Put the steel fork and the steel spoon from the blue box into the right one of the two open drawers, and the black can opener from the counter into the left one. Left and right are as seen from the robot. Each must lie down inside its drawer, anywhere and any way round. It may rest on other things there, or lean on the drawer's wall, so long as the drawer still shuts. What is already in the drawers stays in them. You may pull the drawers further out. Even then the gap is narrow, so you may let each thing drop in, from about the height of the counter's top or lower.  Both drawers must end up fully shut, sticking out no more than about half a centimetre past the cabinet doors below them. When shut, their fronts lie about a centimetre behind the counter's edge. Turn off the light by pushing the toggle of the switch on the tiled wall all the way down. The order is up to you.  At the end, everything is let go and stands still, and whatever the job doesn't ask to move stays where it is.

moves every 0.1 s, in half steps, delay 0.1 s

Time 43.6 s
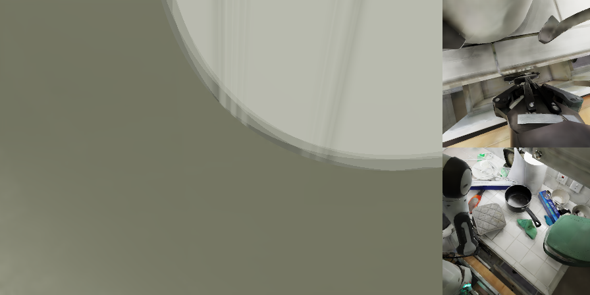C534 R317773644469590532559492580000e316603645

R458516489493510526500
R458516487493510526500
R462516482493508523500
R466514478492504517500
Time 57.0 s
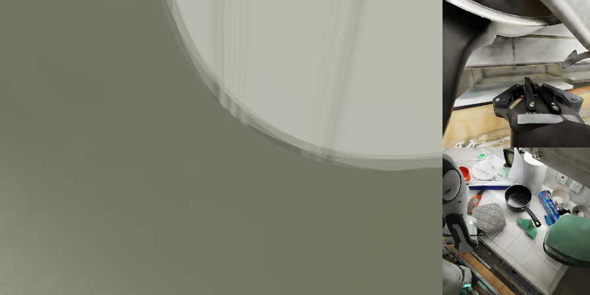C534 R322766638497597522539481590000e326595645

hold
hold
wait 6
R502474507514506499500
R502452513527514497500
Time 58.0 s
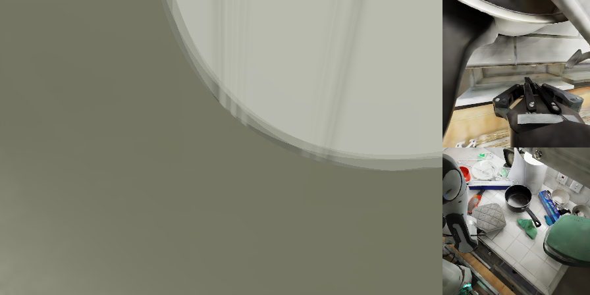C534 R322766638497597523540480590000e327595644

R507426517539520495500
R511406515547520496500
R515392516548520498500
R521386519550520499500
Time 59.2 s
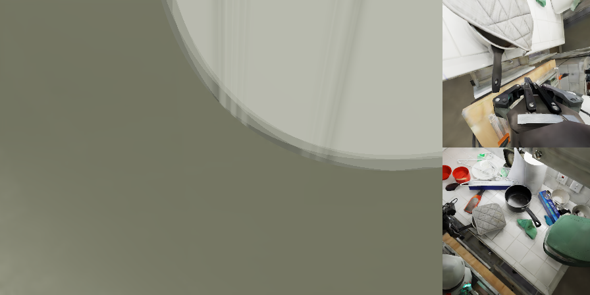C534 R320730623515580558554444563000e365582632

R493482418487498488500
R491492411487498488500
R488498397485496487500
R492502410488498486500
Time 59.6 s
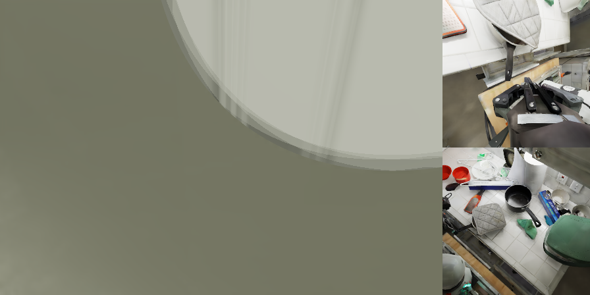C534 R317728615516583553552447567000e365582631

R490516410489496488500
R485528409491494492500
R479538401490492493500
R483538415491494495500
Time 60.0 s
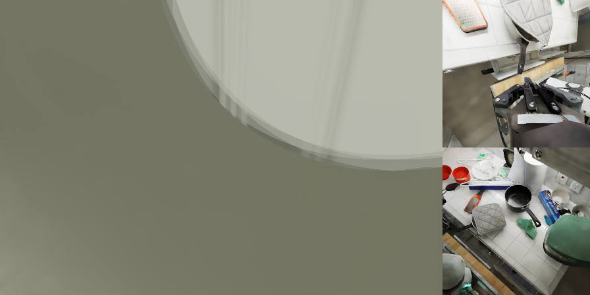C534 R314729602516586549548450572000e358583628

R476554422492494500500
R471570431493492505500
R467584430493492507500
R478574440496494504500
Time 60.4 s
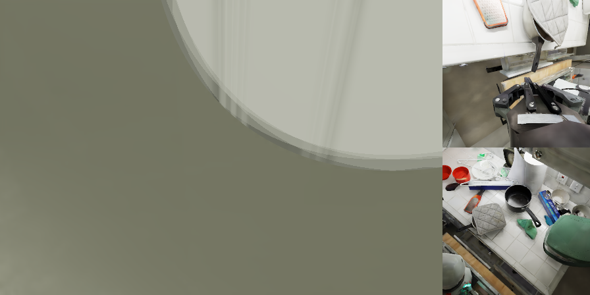C534 R309735594511587547544453576000e349586625

R481584453496496504538
R478592461496494504538
R474604469495494506536
R485584475496496504526
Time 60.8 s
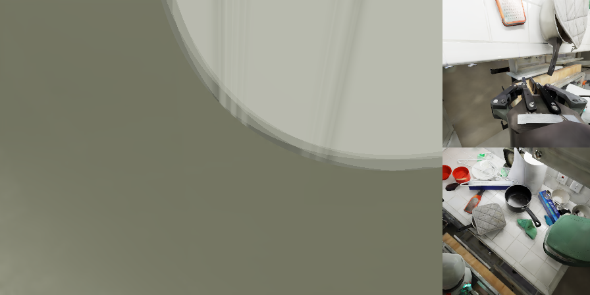C534 R306744591507588546542455579016e339591621

R491590483496498504517
R492594490496498507508
R493588493496498510500
R499592507495498509500
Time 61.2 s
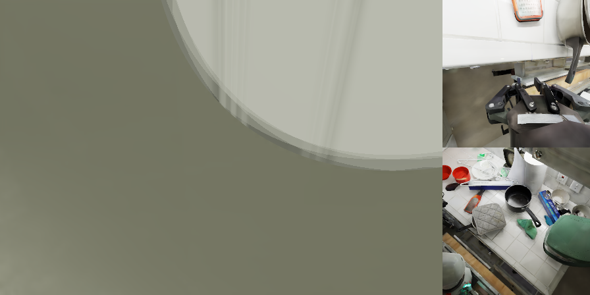C534 R303755591503589545540458581038e330597617

R502596518493496510500
R504584522492498509500
R513574536490498508500
R521558543489500506500
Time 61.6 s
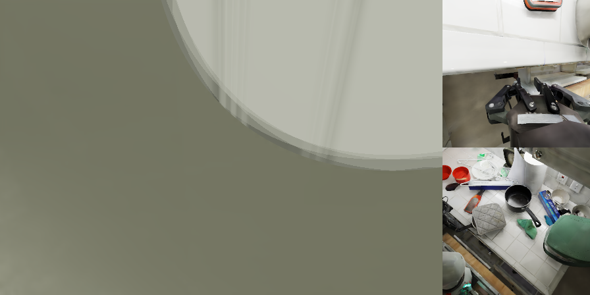C534 R301768595497590542539462584038e323603615

R522546544490500508500
R523532537492500506500
R521530524493502505500
R521530513493502502500
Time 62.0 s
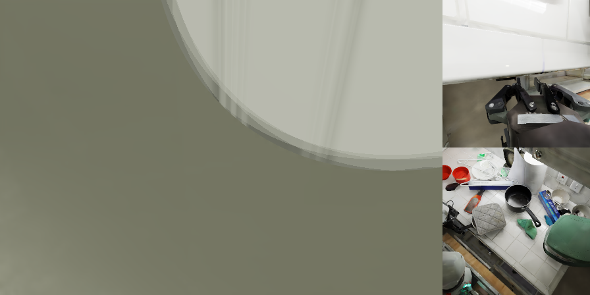C534 R302773602493592539538466586038e320605614

R519530509494504500500
R517528505
R517528505
R514528502
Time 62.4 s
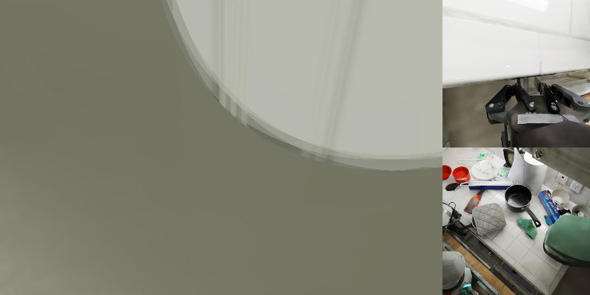C534 R303775604494592538538467586038e319607614

R513528501
R510530501
R510528501497502500500
R510524501
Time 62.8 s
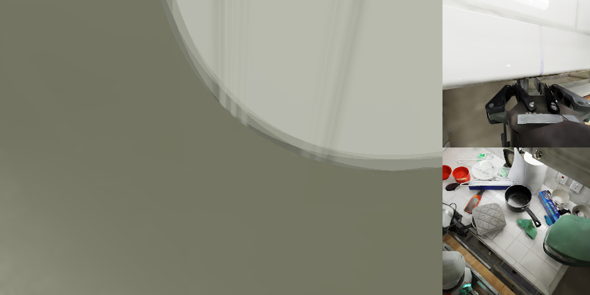C534 R303777605493593537538468587038e318608613

R510520501
R510518501
R510516501
R510516501499504501462
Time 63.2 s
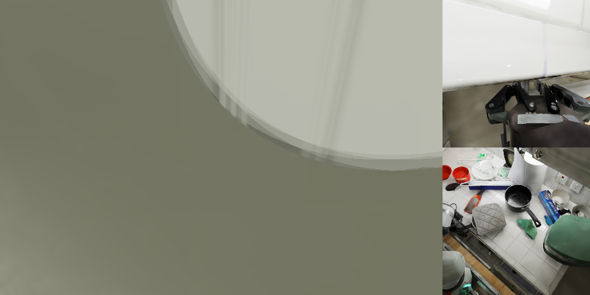C534 R303778605493593536538469587038e318609613

R510514501500504500462
R510512504500502500464
R513510512503502497474
R515508519503502497481
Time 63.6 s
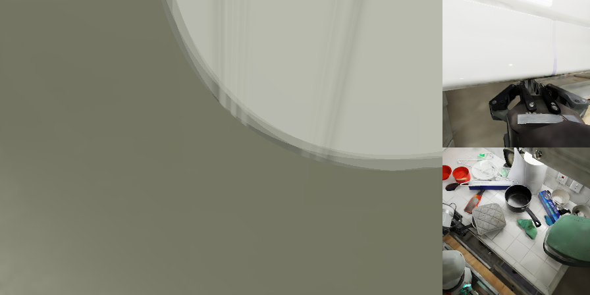C534 R303779602492593535539471587019e318609611

R515508519503502497481
R515508519503502497481
R515508519
R515508519
R515508519
R515508519
R515508519
R515508519
R515508519
R515508519
R515508519
R515508519
R515508519
R515508519
R515508519
R515508519
R515508519
R515508519
R515508519
R508506521504502501490
R500506521507500507490
R490504523509500511490
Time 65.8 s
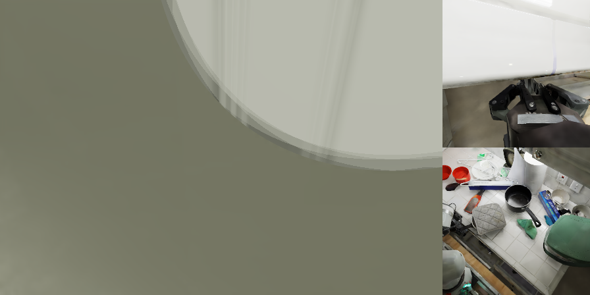C534 R303779602491593535539471587019e318609610

R481504524512500514490
R474502525512500516490
R469502526514500518490
R466502526515500516490
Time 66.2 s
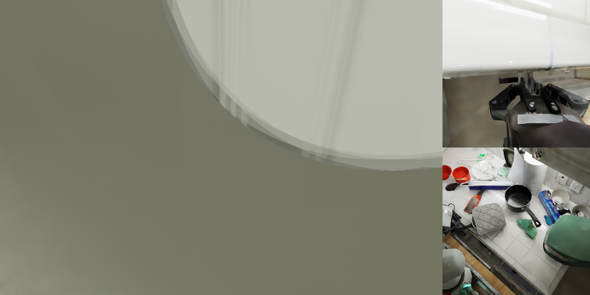C534 R302779602486592536539472588019e319610608

R463502526515502516490
R460500526514502518490
R459500525512500516490
R464500522512502514490
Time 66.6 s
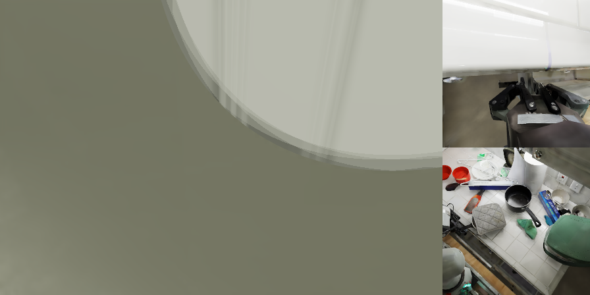C534 R300778603480590539540471587019e320610606

R471500520510502509490
R475500518509502508490
R480502517507502507490
R480502517506502505490
